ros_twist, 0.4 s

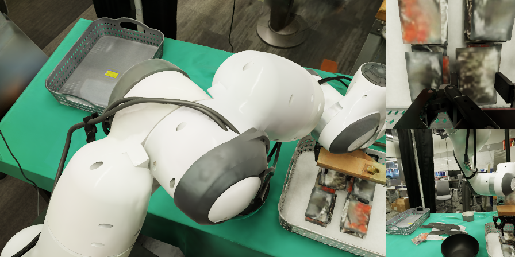R 596 -245 71, -1 -9 -100, -22 97 -9, 47. Camera 10 -227 961, 45 32 -83, 58 -82 0

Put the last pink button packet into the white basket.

twist: {linear: {x: -0.022, y: 0.007, z: -0.011}, angular: {x: 0.00, y: -0.01, z: -0.01}}
gripper: {position: 0.064}
